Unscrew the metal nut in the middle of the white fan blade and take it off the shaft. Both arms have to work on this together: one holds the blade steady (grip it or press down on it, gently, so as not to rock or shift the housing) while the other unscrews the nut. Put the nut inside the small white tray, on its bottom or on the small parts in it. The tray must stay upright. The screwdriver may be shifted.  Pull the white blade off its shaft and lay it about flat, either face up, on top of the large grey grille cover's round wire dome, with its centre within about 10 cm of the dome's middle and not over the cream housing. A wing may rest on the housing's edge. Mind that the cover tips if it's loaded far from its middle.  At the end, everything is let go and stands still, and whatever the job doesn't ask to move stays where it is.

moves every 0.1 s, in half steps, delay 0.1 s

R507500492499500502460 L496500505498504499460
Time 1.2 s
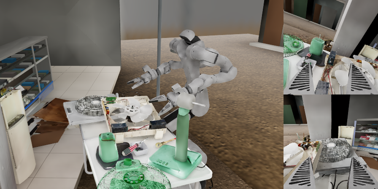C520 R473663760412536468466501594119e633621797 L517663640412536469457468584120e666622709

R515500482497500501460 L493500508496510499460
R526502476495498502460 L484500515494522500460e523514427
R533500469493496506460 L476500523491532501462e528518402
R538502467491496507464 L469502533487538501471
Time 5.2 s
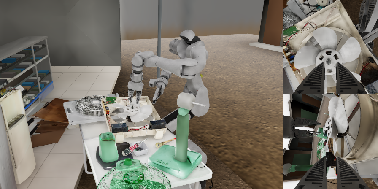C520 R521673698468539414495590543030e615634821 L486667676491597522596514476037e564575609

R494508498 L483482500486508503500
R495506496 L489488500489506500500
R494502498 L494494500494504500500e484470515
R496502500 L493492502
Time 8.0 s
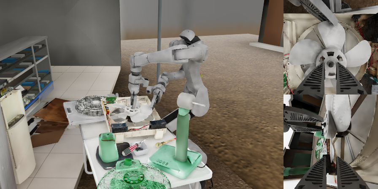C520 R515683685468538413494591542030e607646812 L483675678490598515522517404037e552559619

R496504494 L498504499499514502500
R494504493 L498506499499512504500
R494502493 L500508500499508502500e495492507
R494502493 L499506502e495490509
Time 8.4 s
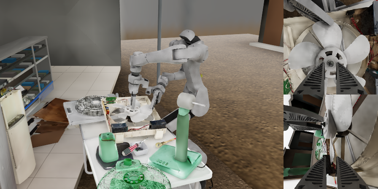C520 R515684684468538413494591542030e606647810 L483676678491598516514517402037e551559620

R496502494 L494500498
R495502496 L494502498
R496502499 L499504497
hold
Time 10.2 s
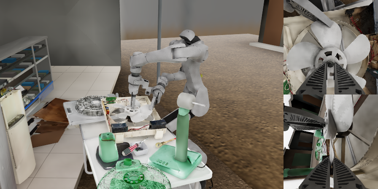C520 R514684683468538413494591542005e606648810 L482677677490598514515516402022e550558621

L501498503504470495500
L500498504505462493500
L500498504505458493500
L501498503505458493500
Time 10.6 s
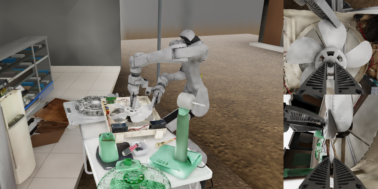C520 R514684683468538413494591542005e606648810 L482677677490599514539517410022e552558620

L501498503505458493500
L500498504507458494500e505482504
L500498504507460494500e504480506
L499496504504460495500
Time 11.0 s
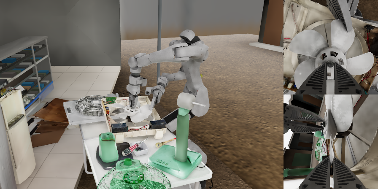C520 R514684683468538413494591542005e606648810 L483677677491598515565517426022e553557619

L500498504505460493500
L501498503505460493500
L501498503505460493500
L500498504505458493500
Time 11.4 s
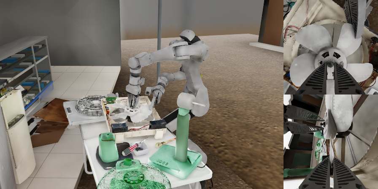C520 R514684683468538413494591542005e606648810 L483677677491599515584515448022e553556620

L500498504505458493500
L500498504504460495500
L500498504504460495500e495492507
L500498504505460493500e493496508
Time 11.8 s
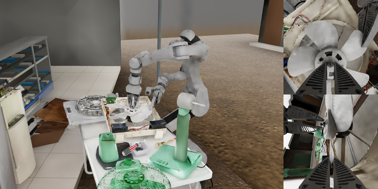C520 R514684683468538413494591542005e606648810 L483677677491598515596513476022e553555620

L500494504505460493500
L501496503505460493500
L501494503504462495500
L501492503502464494500
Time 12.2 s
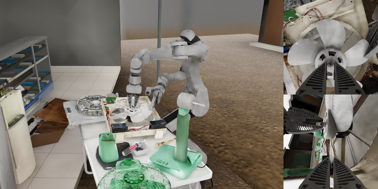C520 R514684683468538413494591542005e606648810 L483675677491598515600509504022e552555621

L501494503502476494500
L500498504501490498500
hold
hold
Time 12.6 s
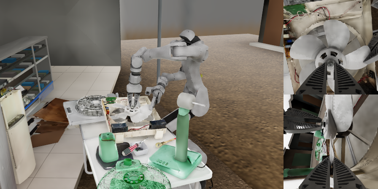C520 R514684683468538413494591542005e606648810 L483675677491599514599507515022e551556621

hold
hold
R500500500500500500490 L499490502503500499490
L502482501
L503470497
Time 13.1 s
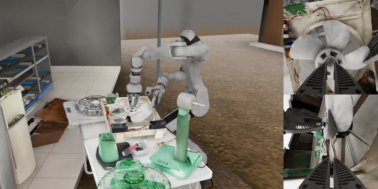C520 R514684683468538413494591542005e606648810 L483674678492598515599506515022e552555621

L500462496
R501490498 L503448486
R503478497 L506436477
R504470495 L505446453
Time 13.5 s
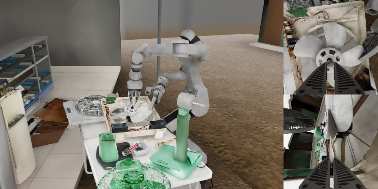C520 R514683683468539414494590543005e606648809 L485664675492598516599505515022e556552619

R505466493 L505464436
R505470493 L504476444
R507460492 L502484441497498501490
R508448490 L505492429
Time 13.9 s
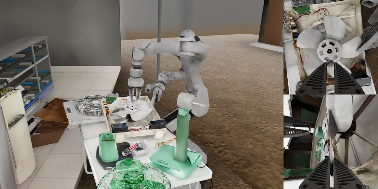C520 R514678683468539414494590543005e606648808 L487660664492599515599505515022e564549616

R508450490 L502494441
R503442492 L503494446
R500428494 L504494442500496500490
R496424494 L504494442e525492494
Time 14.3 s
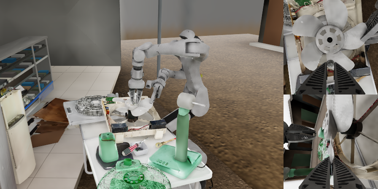C520 R515667682468539414495590543005e605649807 L488660652493599514599505516022e570550613

R472448511 L503496446497496501490e520488499
R451472529497500501495e461522501 L498488448
R441486538e454522509 L499490446497498501490
R446492538499502502495 L503496446
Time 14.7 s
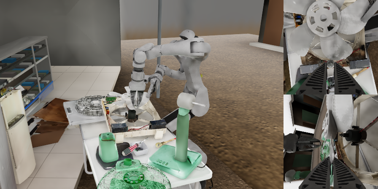C520 R506660687467538414495591542005e598653806 L490660642493599513598505518022e574549612

R444496537 L504500448498496499490
R446498538497500501495 L503500450498496499490e508486503
R466498522 L501498468e501478509
R468498522497500501495 L491490471497498501490
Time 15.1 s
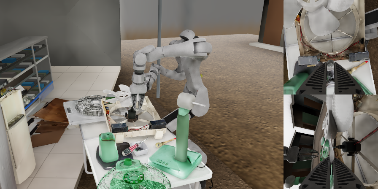C520 R495661694465538414495591542005e589656809 L492661633494599512598503520022e576549611

R454494532497502501495e463502531 L497498463
R446498538e455500535 L503508456496496499490
R441498538497504501495 L506512455
R439496539497506501495 L506514455496496499490e499490504
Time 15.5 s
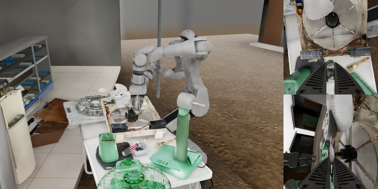C520 R485660702462536415496591541005e583656813 L491662625494599510598504522022e576548612

R452496533 L506514462e495486509
R450496533496504500495 L493506466497496501490
R444496537496506500495 L496512464497496501490
R455496530 L501516468498496499490
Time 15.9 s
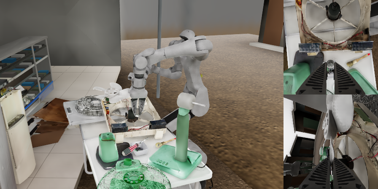C520 R473661710459535416498592539005e578657815 L493665618495600508597503525022e575547613

R455494530495504502495 L503522469497496497490e487496506
R448494536495506502495 L504528467497496497490e482494508
R460498528 L499516478
R461494526496504500495 L497516480497496501490
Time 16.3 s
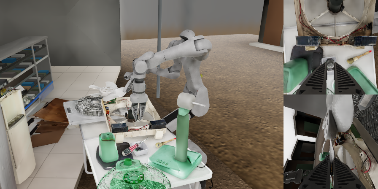C520 R464661716455534417499592538005e574657816 L494670613497600506596501527022e573548613

R450492533493506502495 L500524477496494499490
R464494523496506500495 L502520482
R466494522496506500495 L502522484
R455494530496508500495 L503528480496496499490e479496509
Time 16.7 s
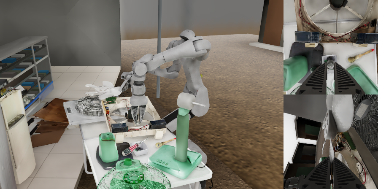C520 R456661722451531418500593536005e570657816 L494674610498600505596501529022e571548614

R446494538495510502495 L503532480496496499490e476496513
R449492534495508502495 L495522483496496499490
R452494531495508502495 L497520486
R457494529495508502495 L502526488497496497490
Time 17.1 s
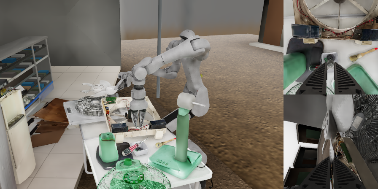C520 R446661729446528421502595532005e567658816 L494680606499600503595500532022e567549615

R461496526496508500495 L501524492
R462496527496508500495 L501520492
R463494525495508502495 L500516494498496499490
R468494522497508501495 L498512495
